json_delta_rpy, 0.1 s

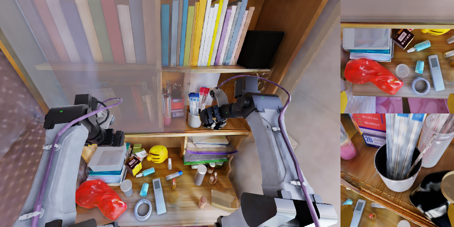R 359 -191 560, 71 34 -62, 43 -90 -1, 88. L 276 257 475, 47 2 -88, 0 -100 -2, 93. Camera -83 21 872, 82 -5 -57, -4 -100 3

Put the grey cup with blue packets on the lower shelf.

{"done": true}
